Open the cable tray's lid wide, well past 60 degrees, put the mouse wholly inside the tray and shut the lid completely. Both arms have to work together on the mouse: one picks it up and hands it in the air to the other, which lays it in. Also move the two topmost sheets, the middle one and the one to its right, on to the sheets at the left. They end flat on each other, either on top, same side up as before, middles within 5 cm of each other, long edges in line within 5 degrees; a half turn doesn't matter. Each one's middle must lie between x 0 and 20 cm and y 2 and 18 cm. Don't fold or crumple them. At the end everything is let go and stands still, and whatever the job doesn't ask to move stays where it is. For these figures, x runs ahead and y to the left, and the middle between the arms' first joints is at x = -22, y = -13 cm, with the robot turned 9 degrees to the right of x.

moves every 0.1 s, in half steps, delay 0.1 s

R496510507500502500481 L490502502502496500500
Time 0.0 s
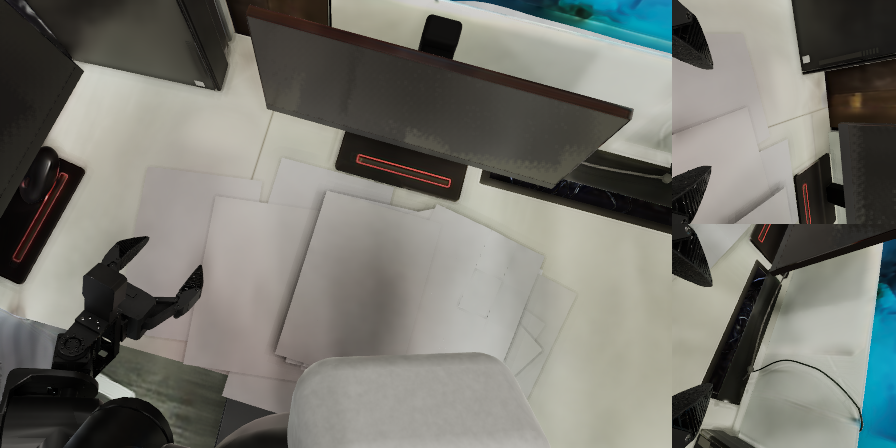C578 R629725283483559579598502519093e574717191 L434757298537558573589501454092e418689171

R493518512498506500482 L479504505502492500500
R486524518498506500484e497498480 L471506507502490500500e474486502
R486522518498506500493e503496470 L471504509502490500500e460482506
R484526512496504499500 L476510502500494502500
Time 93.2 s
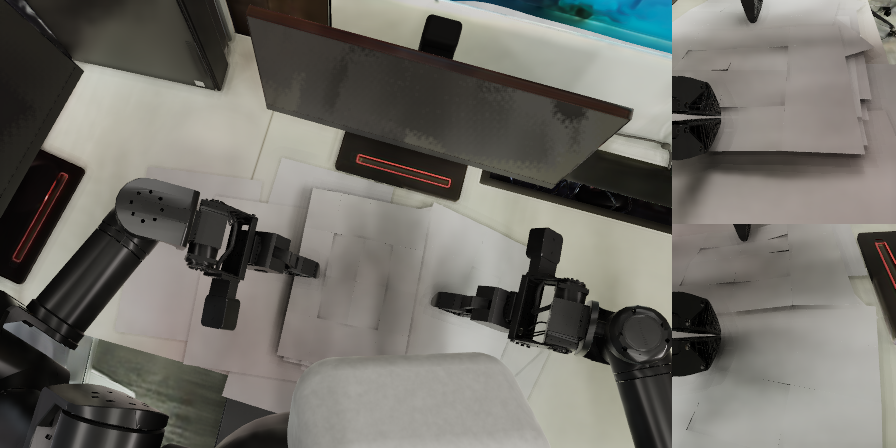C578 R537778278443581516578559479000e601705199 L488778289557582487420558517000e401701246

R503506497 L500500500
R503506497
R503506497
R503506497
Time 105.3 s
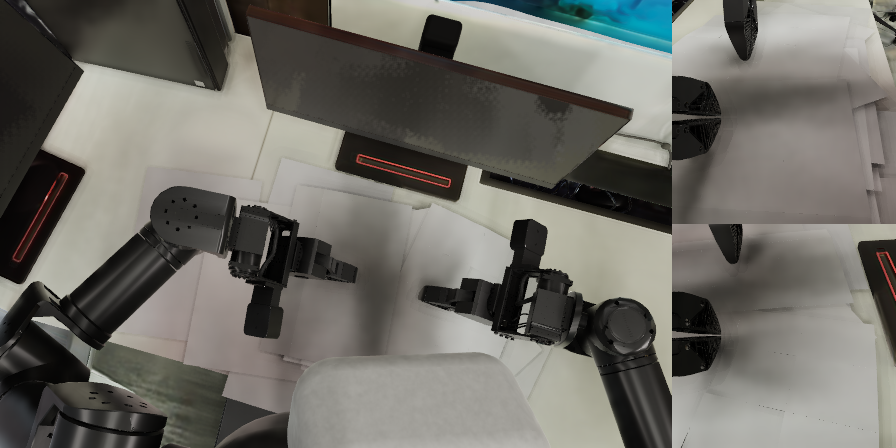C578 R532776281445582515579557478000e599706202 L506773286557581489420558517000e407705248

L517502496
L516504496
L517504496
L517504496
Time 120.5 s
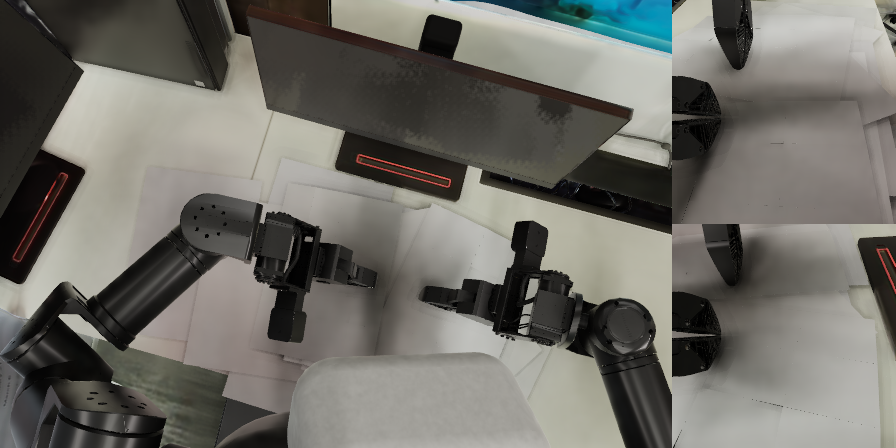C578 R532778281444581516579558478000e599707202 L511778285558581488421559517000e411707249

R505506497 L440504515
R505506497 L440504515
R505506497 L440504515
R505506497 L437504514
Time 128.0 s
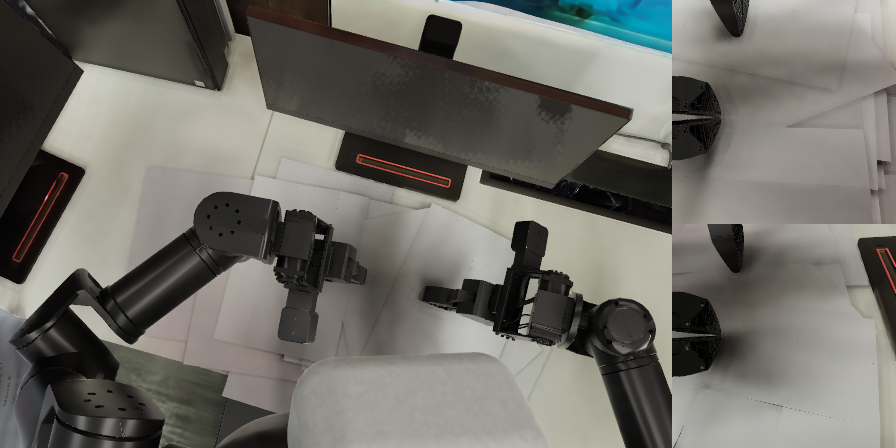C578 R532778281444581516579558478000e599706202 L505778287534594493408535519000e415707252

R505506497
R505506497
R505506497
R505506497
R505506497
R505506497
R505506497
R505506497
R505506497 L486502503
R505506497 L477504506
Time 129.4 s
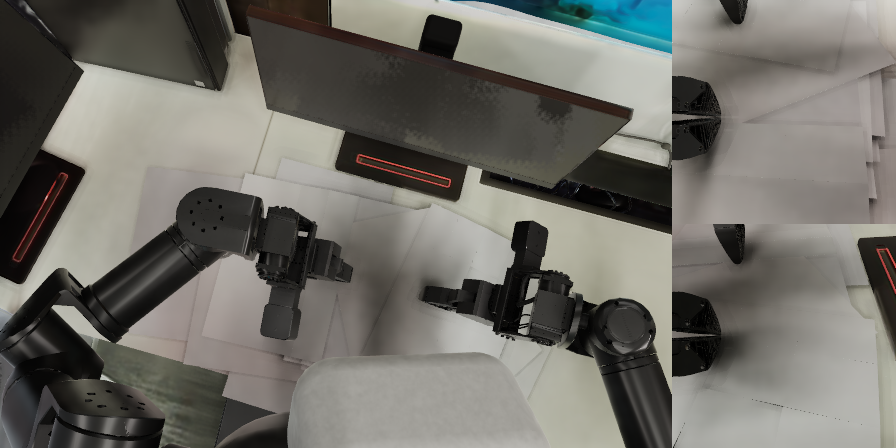C578 R532778281444581516578558478000e599706202 L498778288534594492408535519000e409704252

R505506497 L455504511
R505506497 L455504511
R505506497 L473502507
R505506497 L475502506
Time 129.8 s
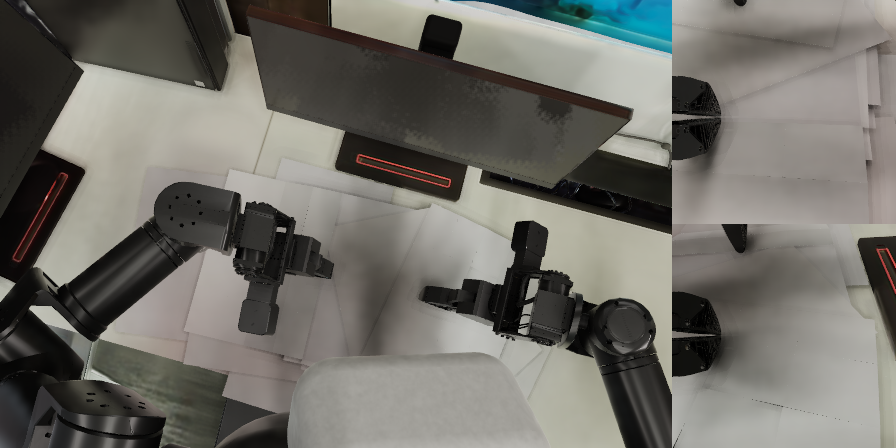C578 R532778281444581516578558478000e599706202 L491779289534594493408535519000e405702251

R505506497 L475502506
R505506497 L473502507
R505506497 L479502507
R505506497 L483502506
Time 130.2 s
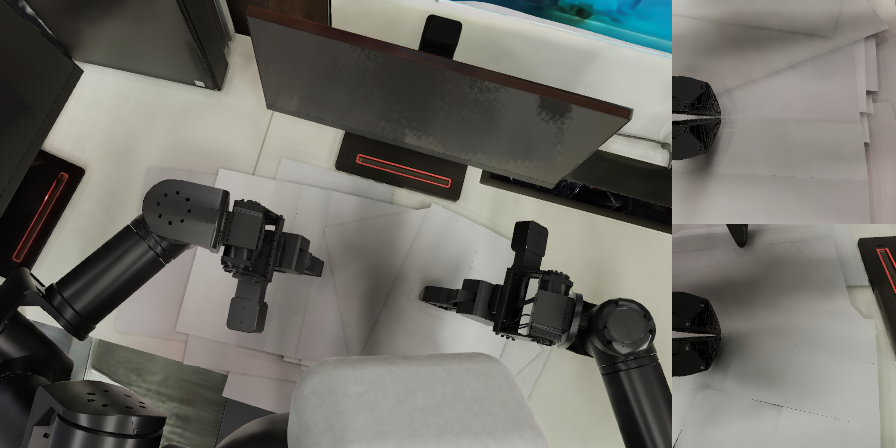C578 R532778281444581516578558478000e599706202 L487778290534594493408535519000e402700251

R505506497 L483502506
R505506497 L481502505
R505506497 L481502505
R505506497 L484502504
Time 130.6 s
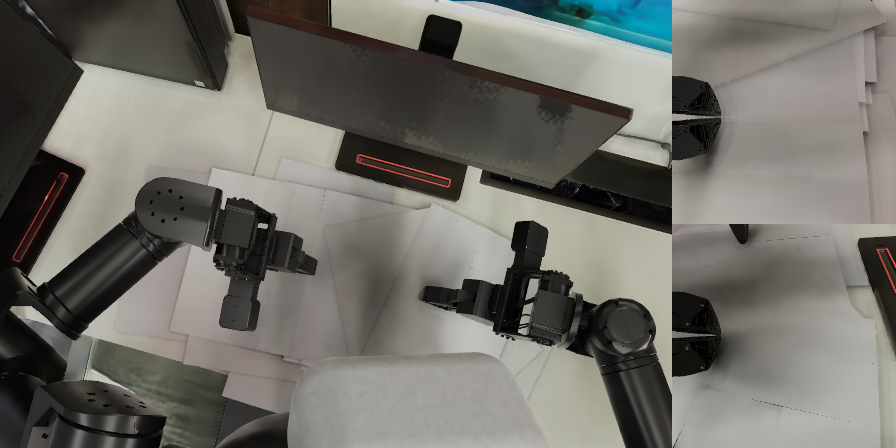C578 R532778281444581516578558478000e599706202 L484779291534594493408535519000e401699251

R505506497 L491502504
R505506497 L497500503
R505506497
R505506497
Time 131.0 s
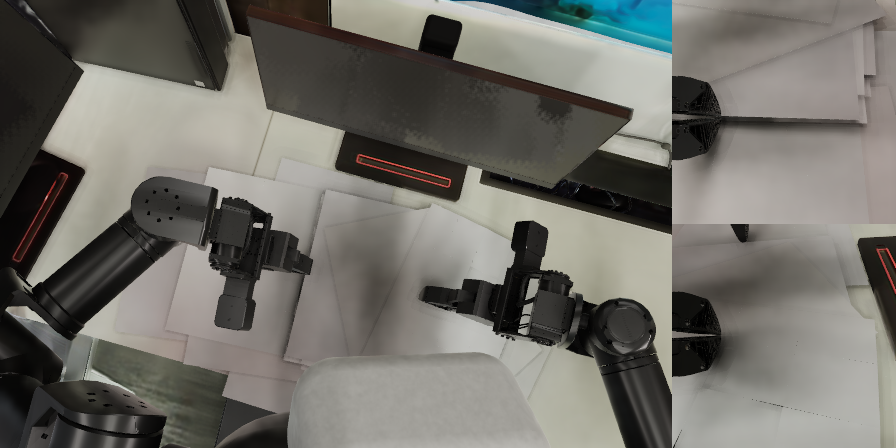C578 R532778281444581516578558478000e599706202 L483779291534594493408534519000e400698251

R505506497 L500500500
R505506497
R505506497
R505506497
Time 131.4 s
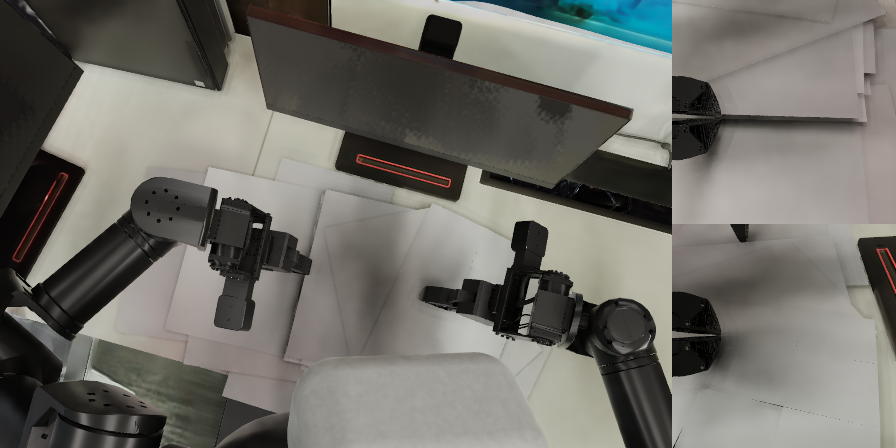C578 R532778281444581516578558478000e599706202 L483779291533594493408534519000e400698251

R505506497
R505506497
R505506497
R505506497
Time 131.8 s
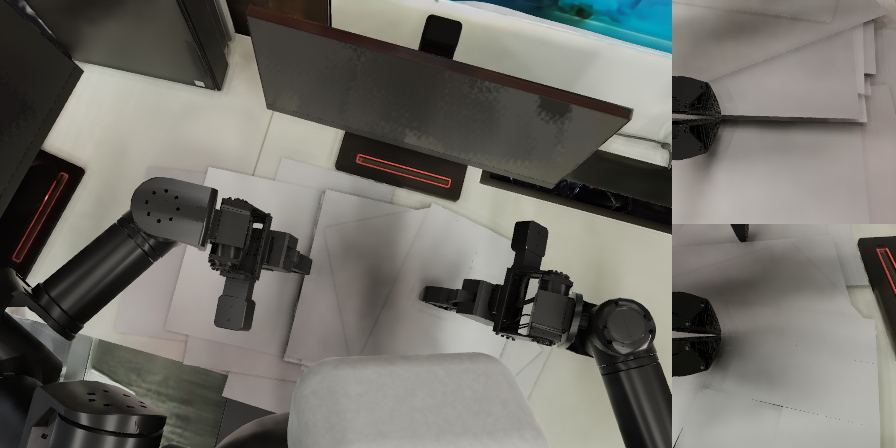C578 R532778281444581516578558478000e599706202 L483779291533594493408534519000e400698251

R505506497
R505506497
R505506497
R505506497
R505506497 L500488500
R505506497 L500474500
R505506497 L499476502
R505506497 L499486502
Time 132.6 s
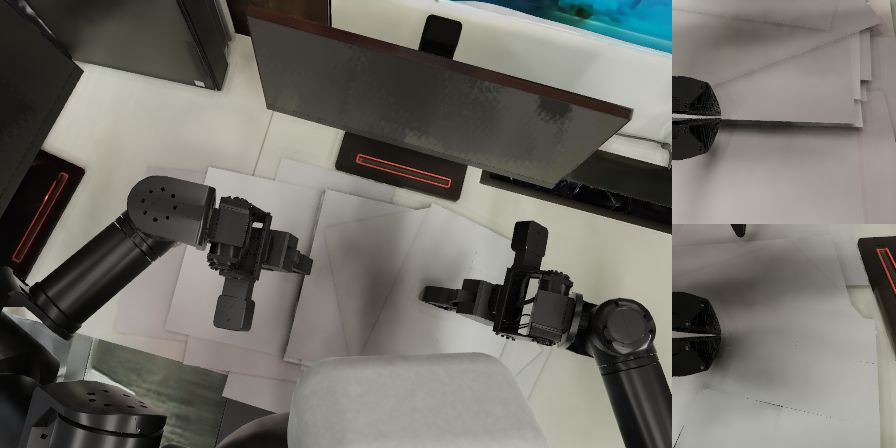C578 R532778281444581516578558478000e599706202 L483775290534594492408535519000e400698252

R503506497 L518496524499500494500
R503506497 L533500541497500486500
R505506497 L536502547499498486500
R505506497 L519504526499498494500
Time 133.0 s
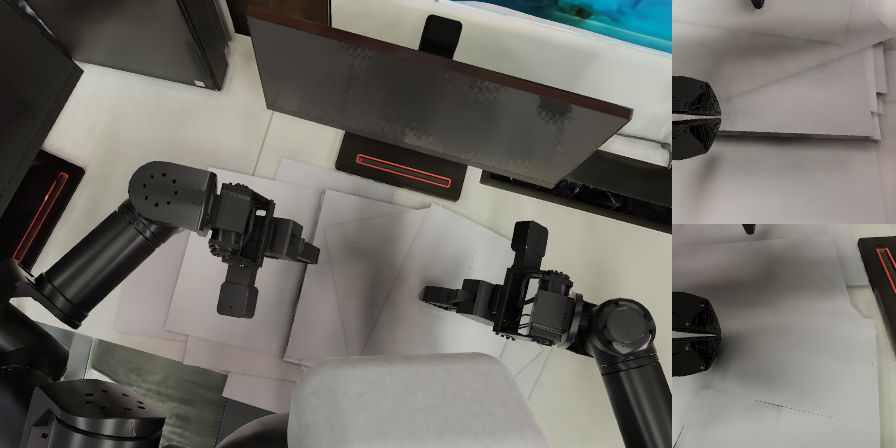C578 R532778281444581516578558478000e599706202 L488775297541591492411541518000e403699255

R505506497 L517504518499500496500
R505506497 L519506518499502496500
R503506497 L519506520499500496500
R503506497 L516506515499500496500
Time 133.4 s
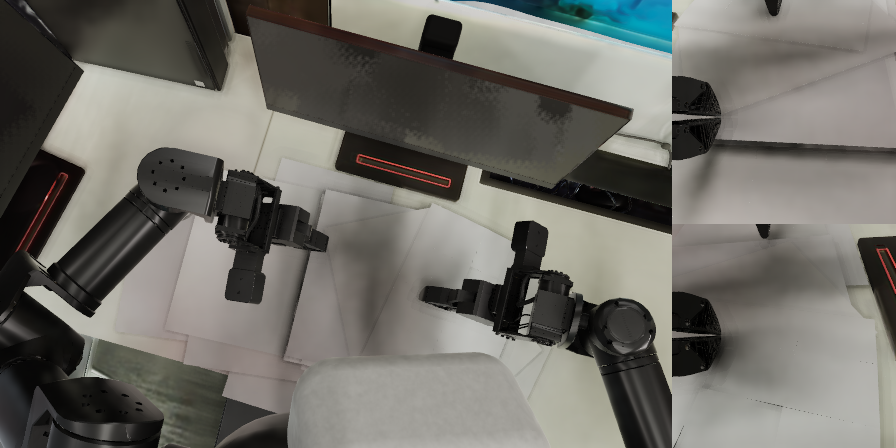C578 R532778281444581516578558478000e599706202 L492775301543590492412544518000e407700258

R505506497 L511506512
R505506497 L511504510498500499500
R505506497 L511504510
R505506497 L510504508499500496500
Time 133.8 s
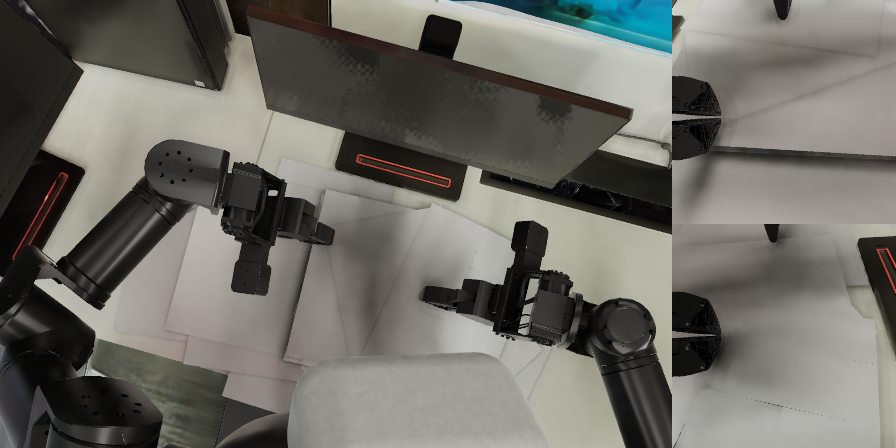C578 R532778281444581516578558478000e599706202 L494776303545589491413546517000e409700260

R503506497 L510504508
R503506497 L503504505
R505506497 L503500503
R505506497
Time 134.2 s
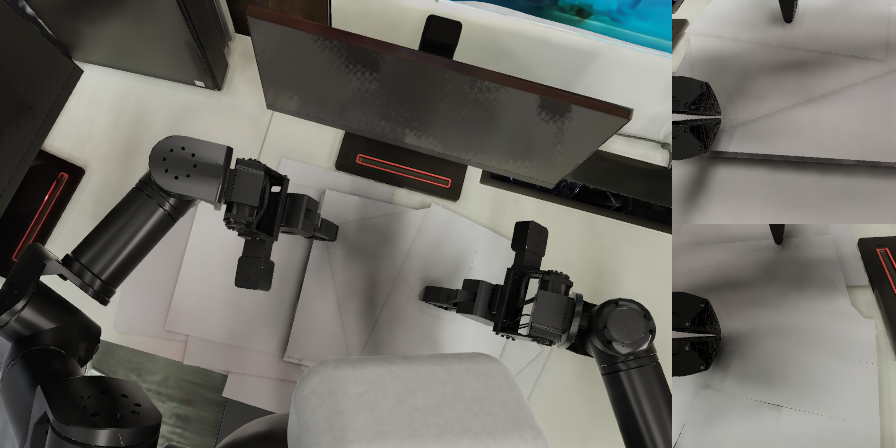C578 R532778281444581516578558478000e599706202 L495776304546588491413547517000e411701260

R505506497
R503506497
R503506497
R505506497
R505506497
R503506497
R503506497 L500504500
R505506497 L500506500
R505506497 L500506500
R503506497 L500504500
R503506497 L500506500
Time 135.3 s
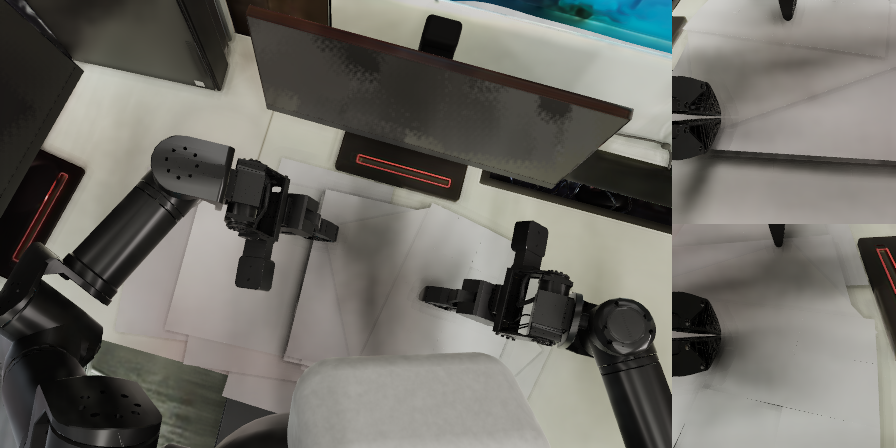C578 R532778281444581516579558478000e599706202 L495778304546588491413547517000e411701261

R505506497 L500506500
R505506497 L500506500
R503506497 L500506500
R503506497 L500500500
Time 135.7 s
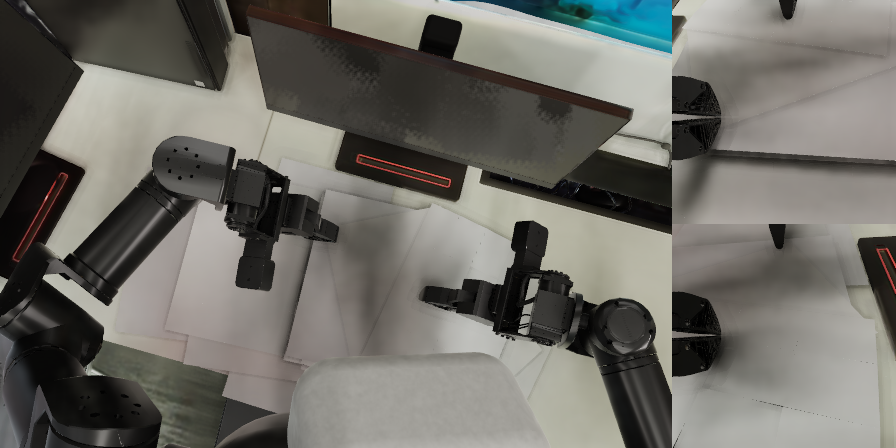C578 R532778281444581516579558478000e599706202 L496778304546588491414547517000e411701261

R505506497
R505506497
R503506497
R503506497 L500506498
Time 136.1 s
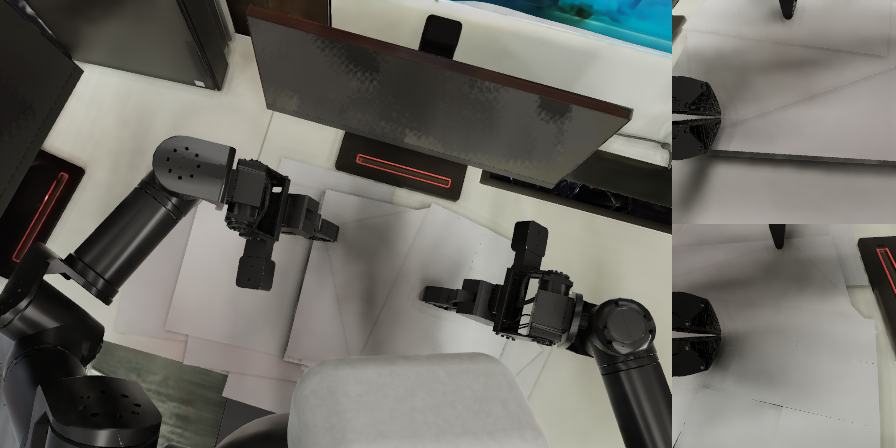C578 R532778281444581516579558478000e599706202 L496778304546588491413547517000e411701261

R505506497 L499510496
R505506497 L497508497
R503506497 L497506497
R503506497 L497506497
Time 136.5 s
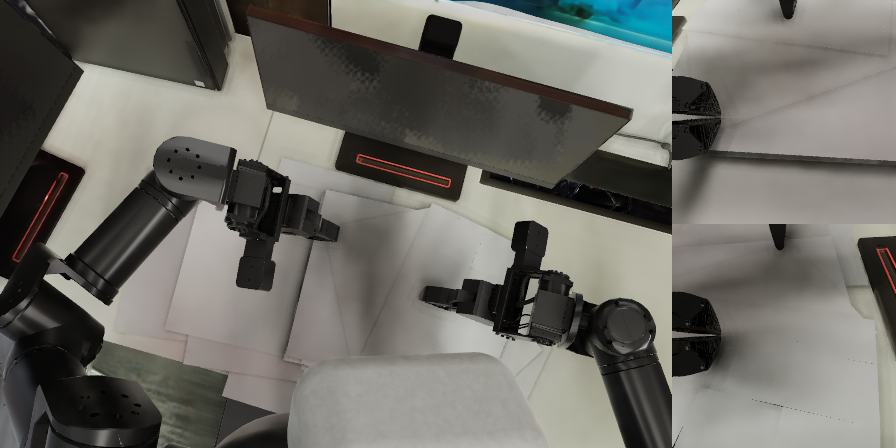C578 R532778281444581516578558478000e599707202 L496778304547588491414547517000e411701261

R505506497 L497506497
R505506497 L497506497
R503506497 L497506497
R503506497 L497506497
R505506497 L497506497
R501504498 L497506497
R500502498 L497506497
R488502501 L497506497
R476502504 L497506497
R468502504 L497504497
R466500502 L497504497
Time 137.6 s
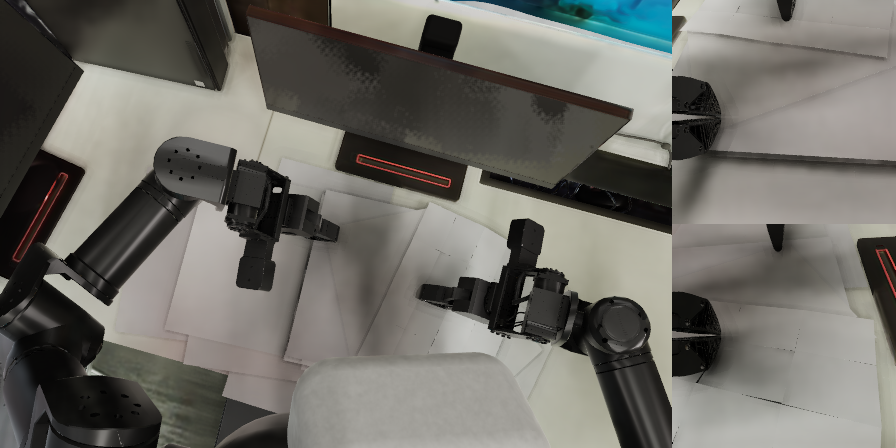C578 R530778282445582516579557478000e597708203 L496778304547588491414547517000e411701261

R466500502 L497506497
R469498501 L497506497
R469498501 L497504497
R468498504 L497504497
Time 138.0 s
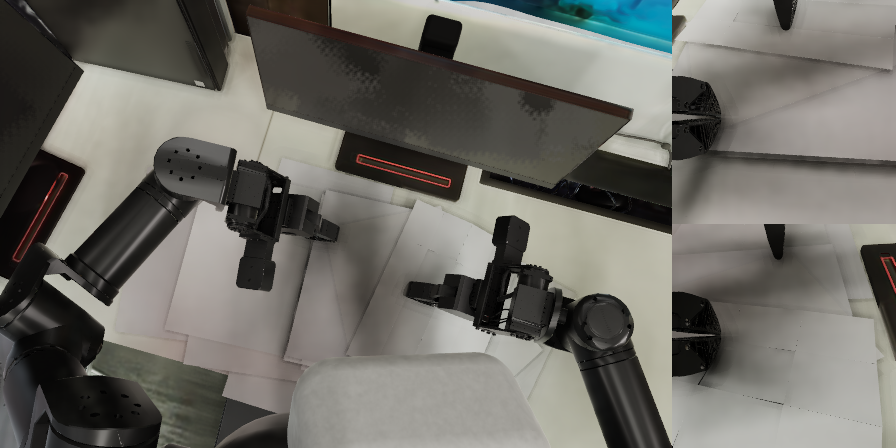C578 R525778283445582515579557478000e594709204 L496779304547588491414547517000e411701261

R464498505 L497504497
R470498505 L497504497
R470498505
R468498506
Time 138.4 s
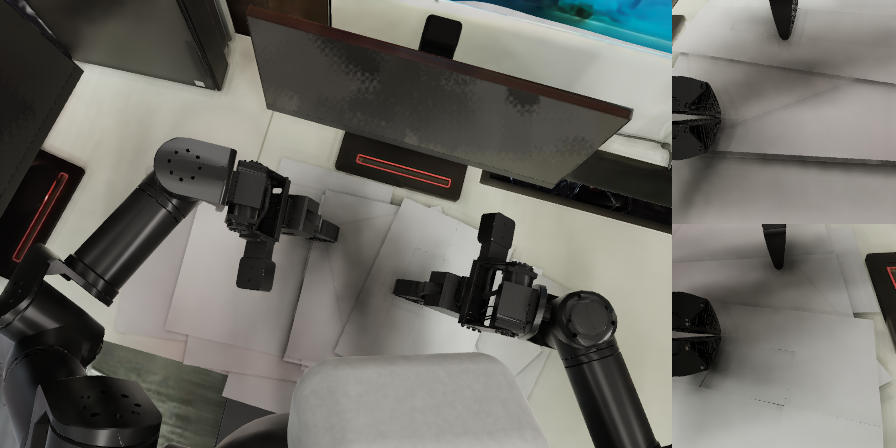C578 R519777284445582515579557478000e591711205 L496779304547588491414547517000e411701260

R467498506
R470500505
R473500507
R475500506
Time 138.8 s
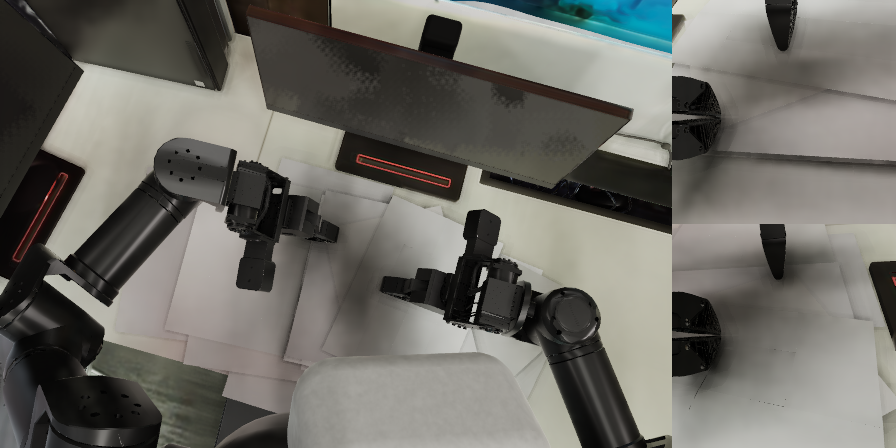C578 R514777285445582515579557478000e588712207 L496779304546588491414547517000e411701260

R476498504
R480498503
R480500503
R483500504
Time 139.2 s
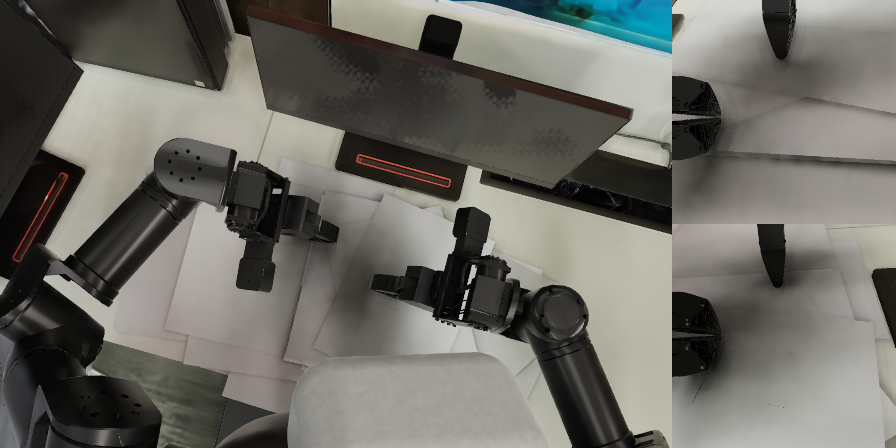C578 R510777286445582515579557478000e586713208 L496779304546588491414547517000e411701260

R486500503
R488500503
R488500503
R486498501
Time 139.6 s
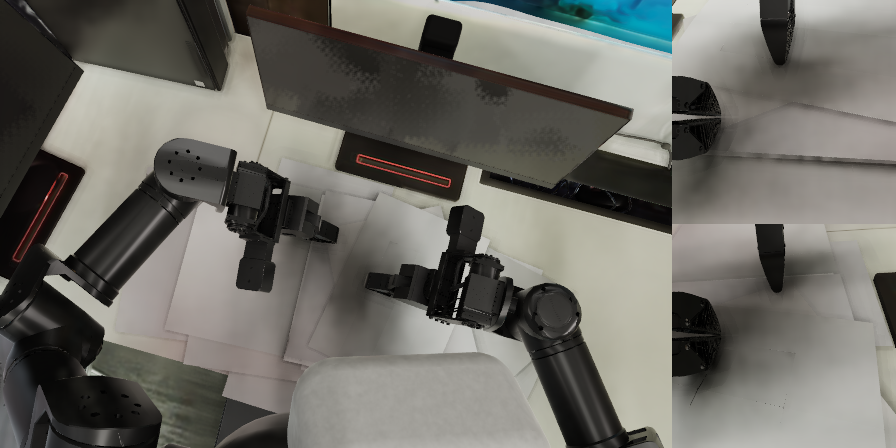C578 R508777286445582515579557478000e584714209 L495779304546588491414547517000e411701260

R486498501
R486498503
R486498503
R486500503
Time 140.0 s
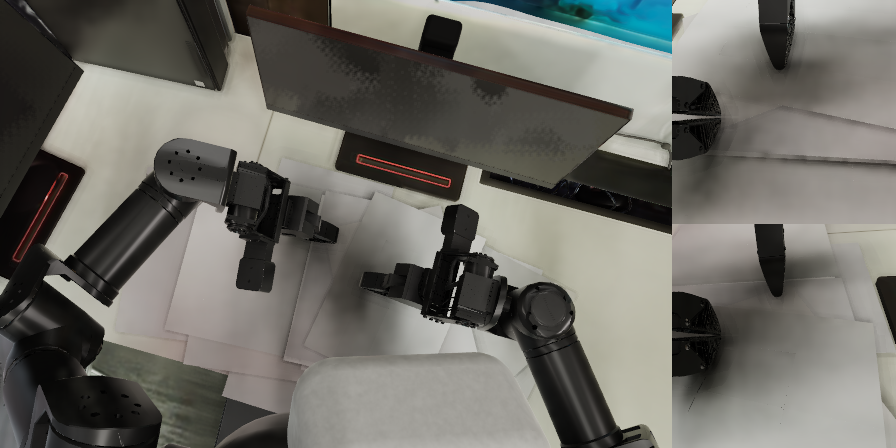C578 R507777286445582515579557478000e583714209 L495779304546588491413547517000e411701260

R486500503
R486498503
R488498503
R488498503
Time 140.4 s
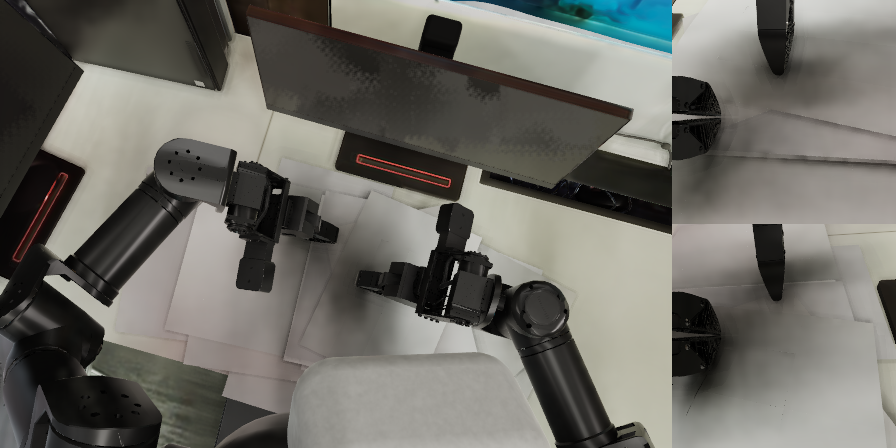C578 R505777287445582515579557478000e582714210 L495779304546588491413547517000e411701260

R490498502
R492498502
R494498501
R494498501e509496502
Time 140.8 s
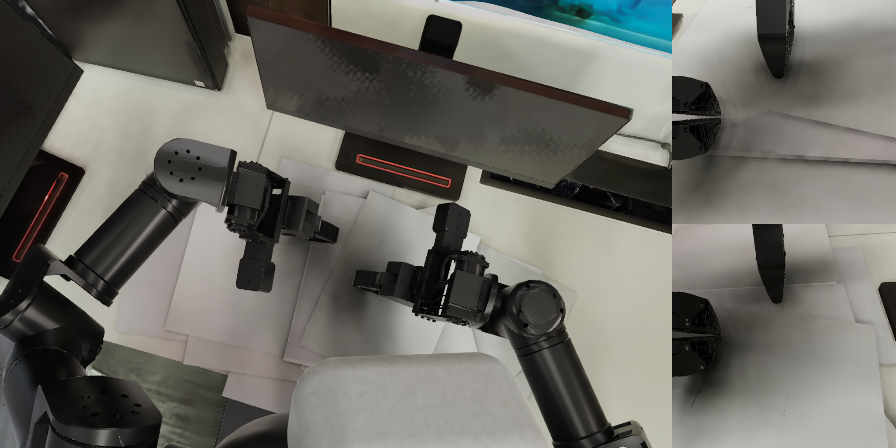C578 R504777287445582515579557478000e582714210 L495779304546588491413547517000e411701260

R496498501e509496502
R500500500
hold
hold
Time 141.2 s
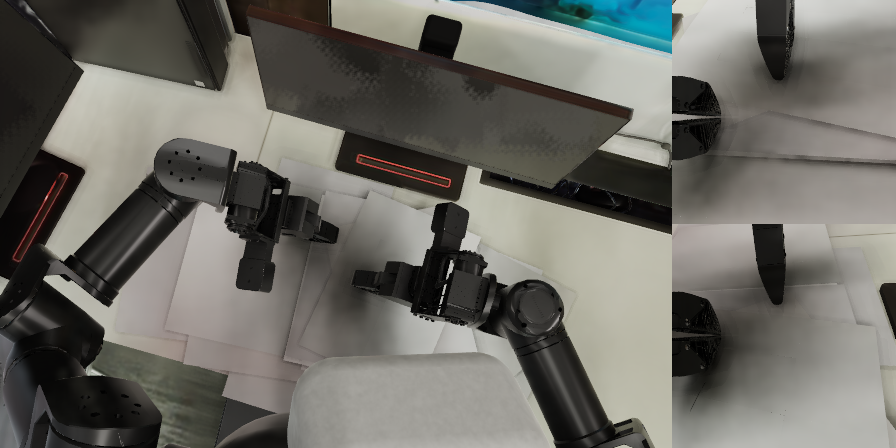C578 R503778287445582515579557478000e582714211 L495779304546588491414547517000e411701260

hold
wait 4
R500490500 L500484502
R500480500 L500470502
R500476500 L503464503
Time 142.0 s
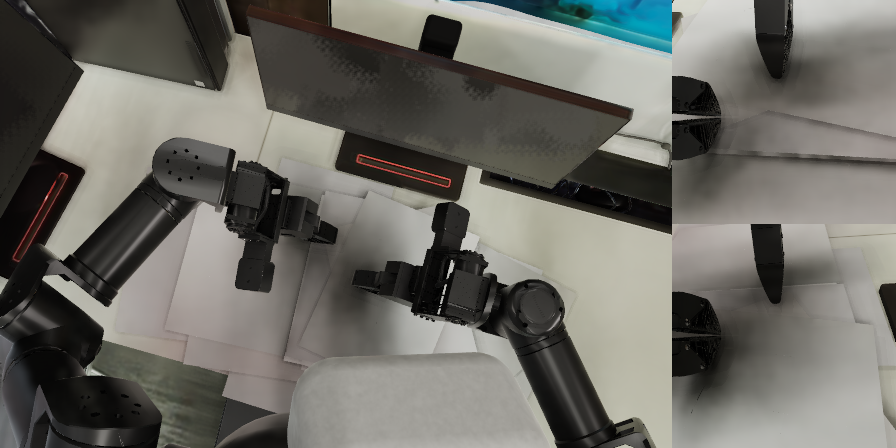C578 R503776287445582515579557478000e583714211 L495778303545589490413546517000e411701260

R500480502 L506466507
R500488502 L504474509
R500492500 L506482509
R511496493 L515488502
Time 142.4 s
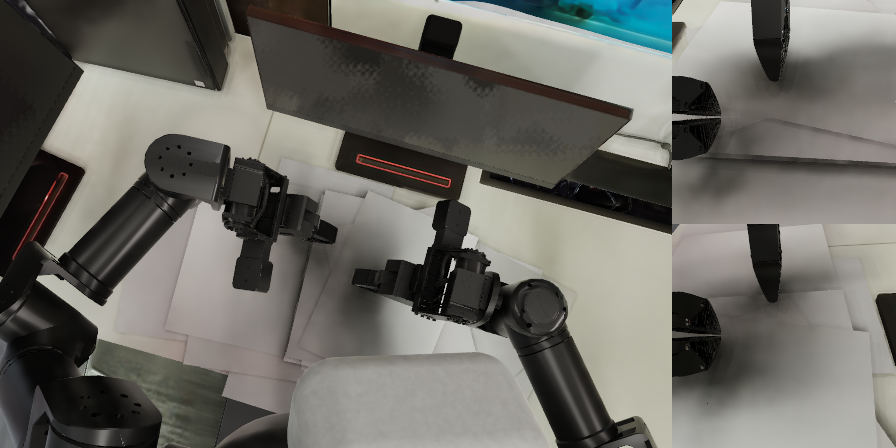C578 R503773287445582515579557478000e583714210 L495774303545589490413546517000e410700260

R519498485 L526490496
R524502482 L534490489
R520500481 L533492485502502500500
R520500481 L533492485
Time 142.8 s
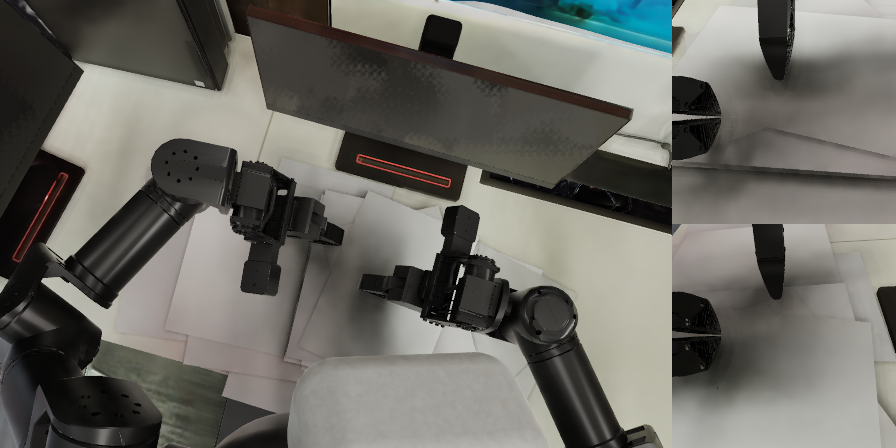C578 R507773284445582515579557478000e586713207 L499774301544589491413545517000e411701260

R520498481 L536494487
R520500483 L532494488
R520500483 L530494488500502500500
R520500481 L532494488
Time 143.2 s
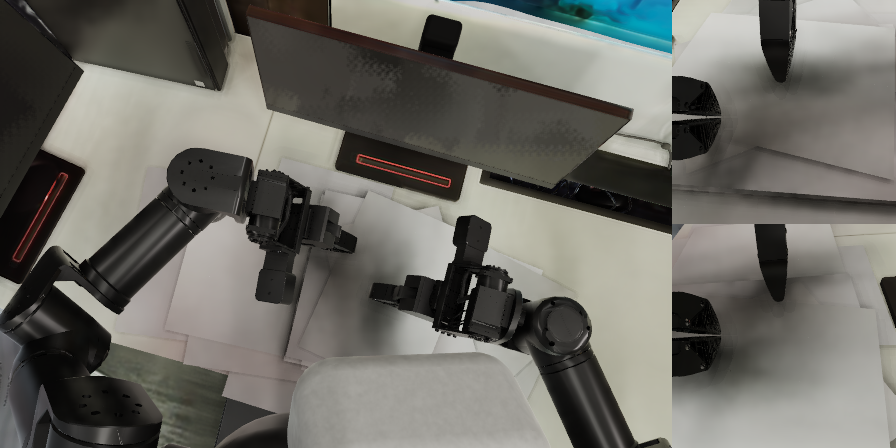C578 R512773280445582515579557478000e589712203 L503774298543590490412544518000e414703259

R520500481 L536492487
R522500480 L534492487502502500500
R522500480 L532492488
R522500480 L534492487
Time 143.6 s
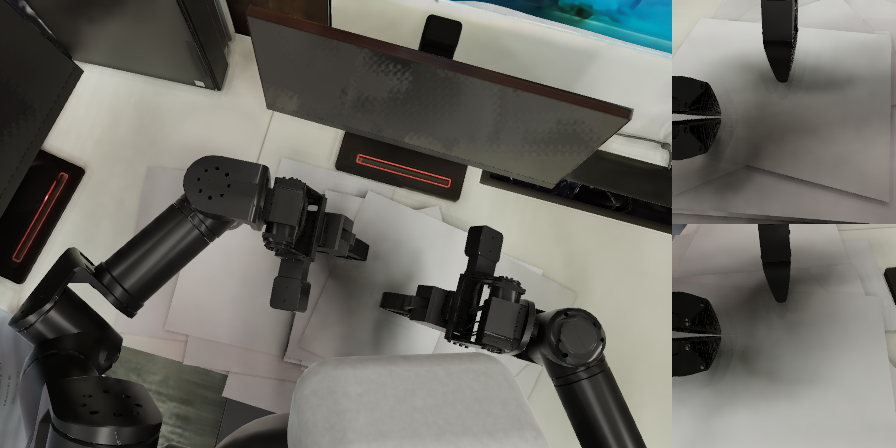C578 R516774277445582515579557478000e592710200 L509774295542590490412544519000e417705258

R518498483 L531492490
R520498483 L532494488502502500500
R520500481 L532494488
R522502480 L535492485
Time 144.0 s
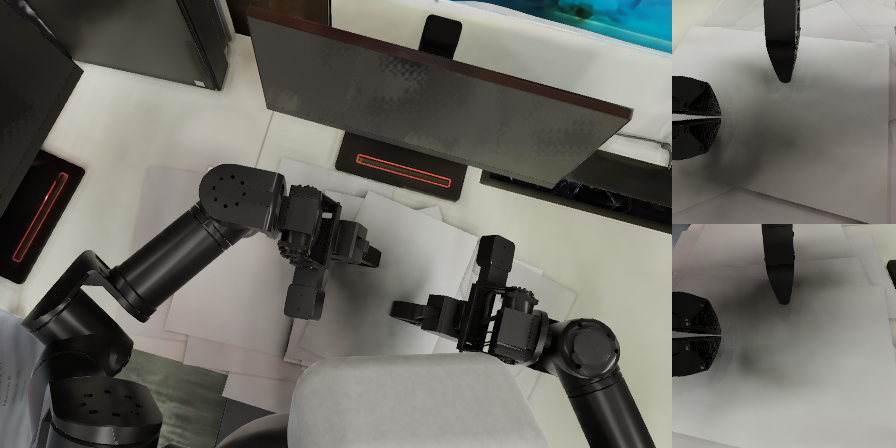C578 R520774273445582515579557478000e596708196 L514774292542590490412543520000e420707258

R522500480 L532492488502500500500
R522500480 L533492485
R522500480 L534492487500502500500
R520500483 L530492488
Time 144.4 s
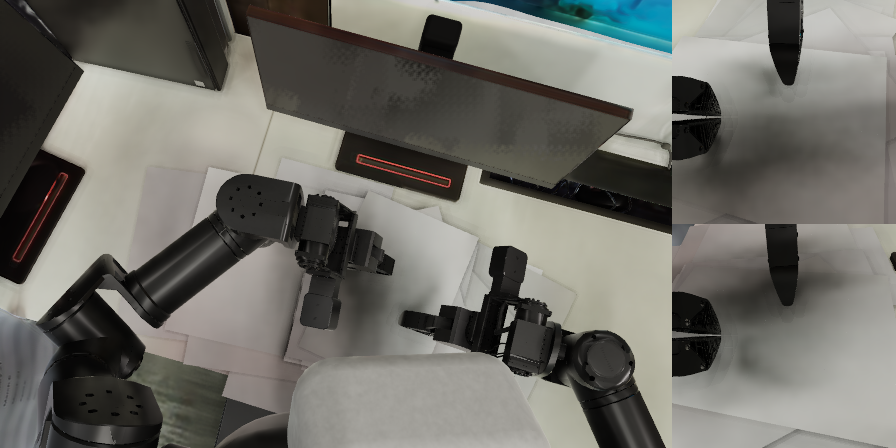C578 R524774269445582515579557478000e599706192 L519774289540591490412542521000e423709257

R520500483 L531492490
R522500480 L531494490502500500500
R522502480 L534494487
R522502482 L533492485502502500500
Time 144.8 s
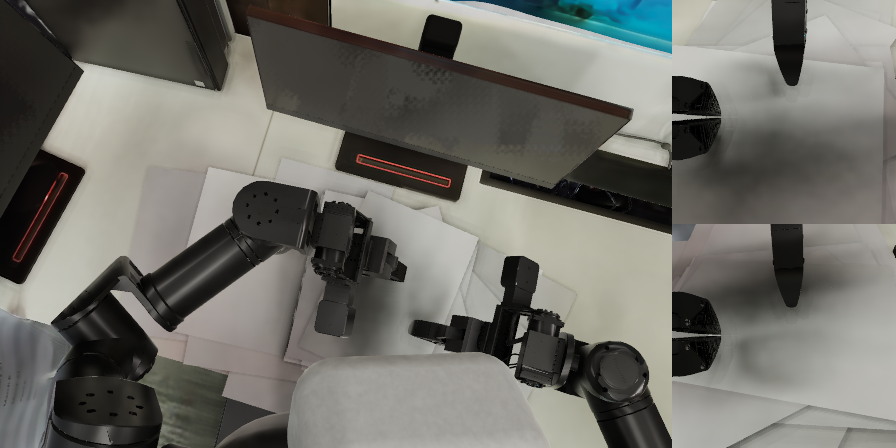C578 R528774266445582515579557478000e602704188 L524775286540591490411541521000e427710257

R522500480 L533492485
R524500480 L534492487
R520500481 L530492488500502500500
R520504483 L530492488
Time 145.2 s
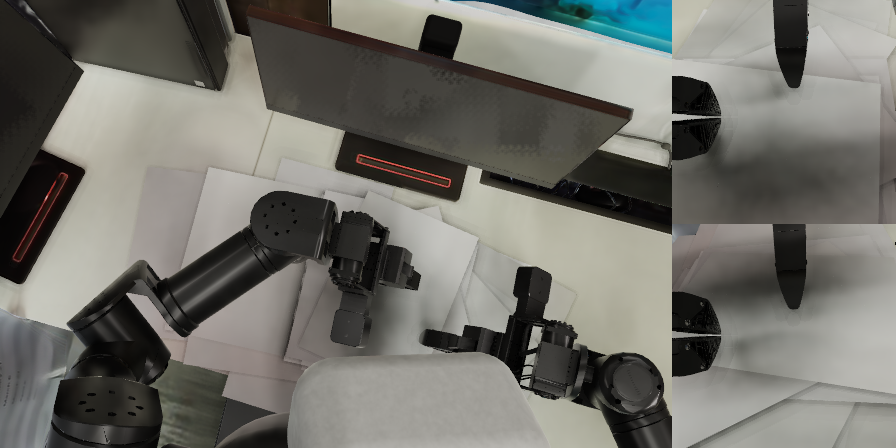C578 R533774262445582515579557478000e605701185 L529775283538592490411540523000e431711256

R520506483 L532492490
R524506482 L532494490
R522504480 L530494488502500500500
R522506482 L530494488
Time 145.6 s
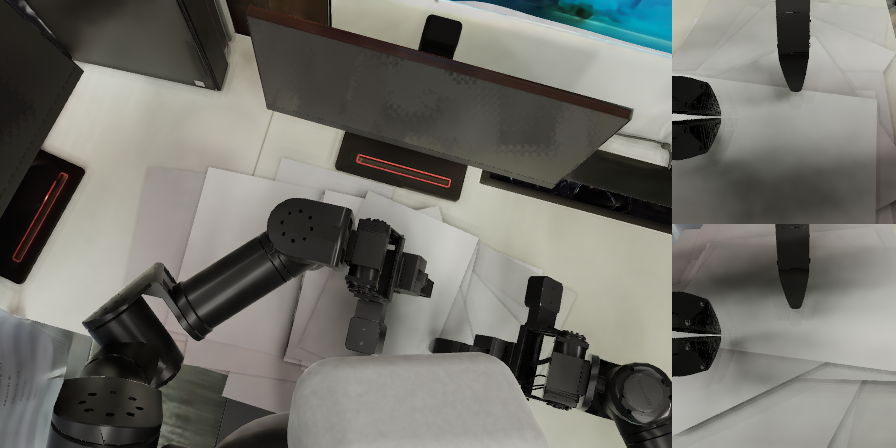C578 R537775259445582515579557478000e607698182 L534775280538592490411539523000e435712255

R520506483 L530494486500502500500
R521506484 L528494489
R514502488 L522494497e508494515
R505500495 L520494497e504494516
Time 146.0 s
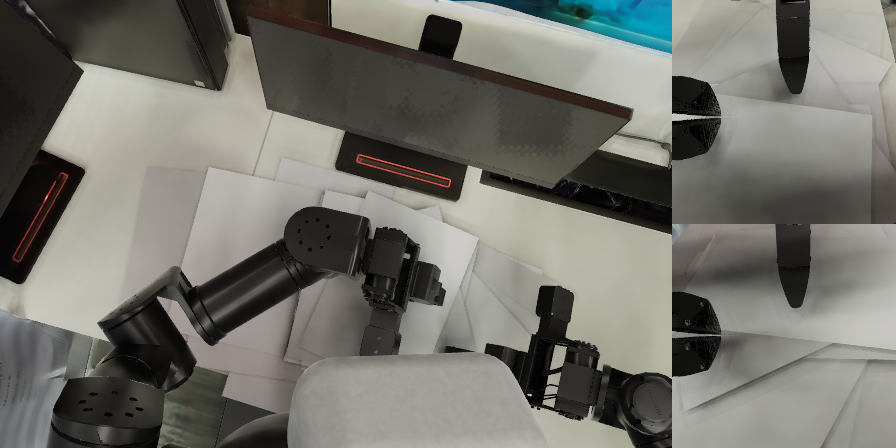C578 R541776256445582515579557478000e608695180 L539775277537592489411539524000e438713255

L516496498
L519496495
L520496497
L520496497
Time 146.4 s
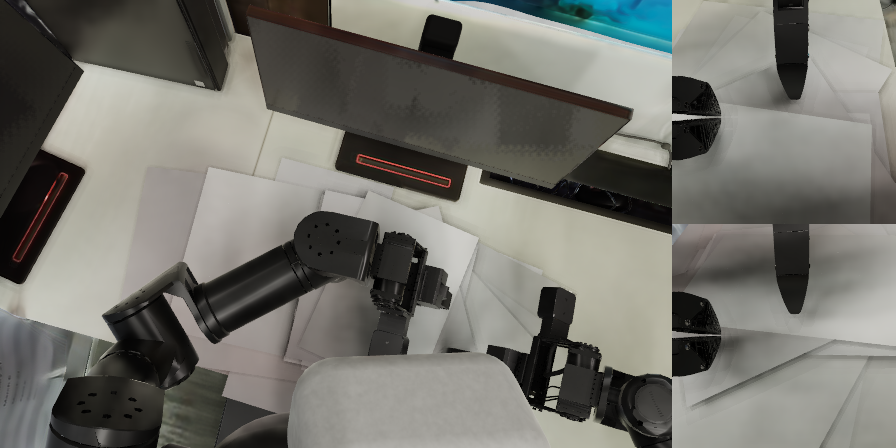C578 R541776256445582515579557478000e609695180 L541775276537592489411538524000e440712256

L518496498
L516494498e504492516
L515494500e500492518
L511496501
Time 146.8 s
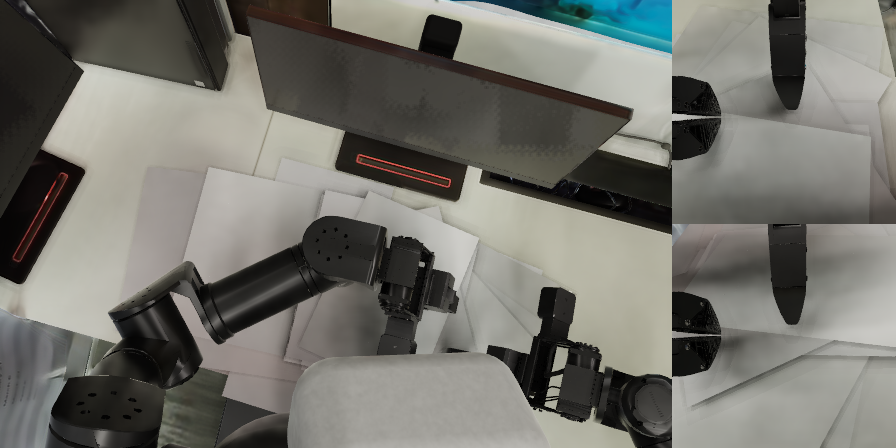C578 R541776256445582515579557478000e609695180 L543776275537592489411538524000e441712257

L514496499
L514496499
L516494500
L515494500502500500500e506492515
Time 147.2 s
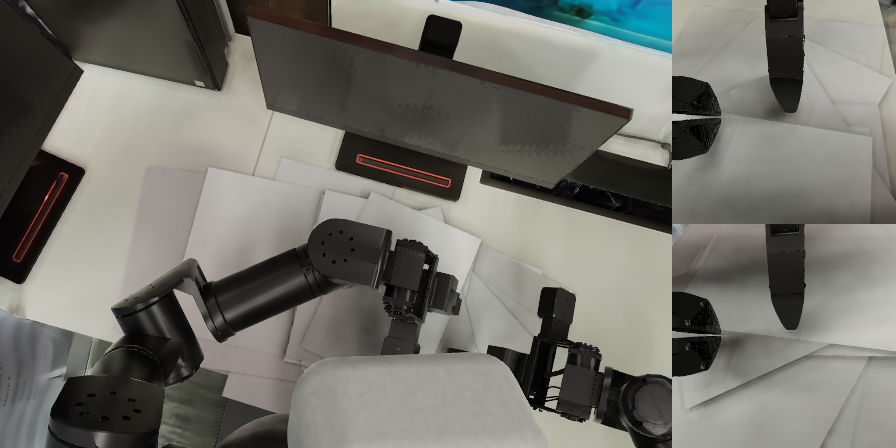C578 R541776256445582515579557478000e609695180 L544776274536593489411538524000e441712258

L515494500e504492517
L512494499
L514494499
L516494498
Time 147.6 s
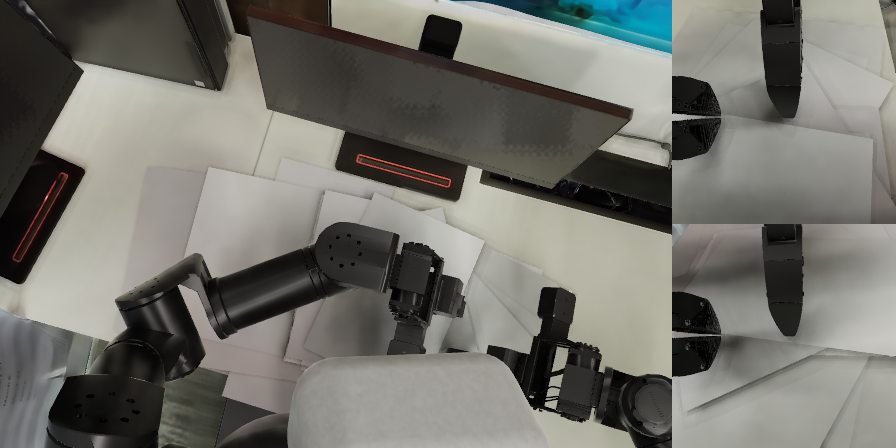C578 R541776256445582515579557478000e609695180 L546777273536593490411537525000e442711259

L513494501
L509494504e499494513
L505494505e497494513
L501494506
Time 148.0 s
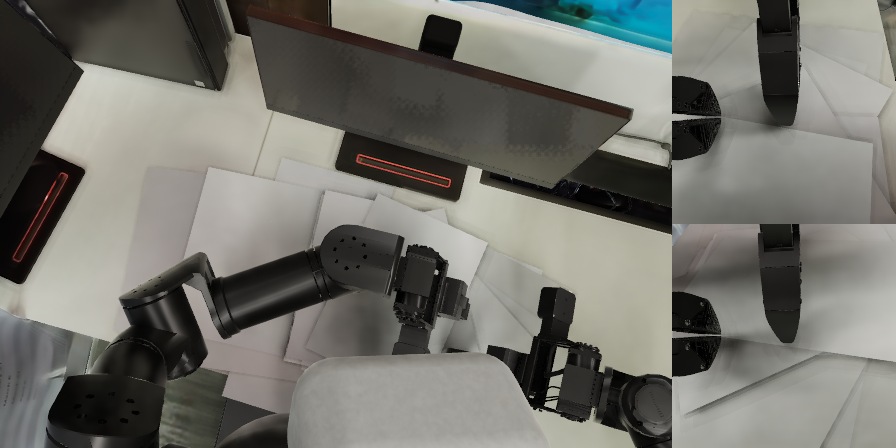C578 R540776256445582515579557478000e609695180 L547777273536593490411537525000e443711260

L505492503
L507490504
L505492505
L503496503
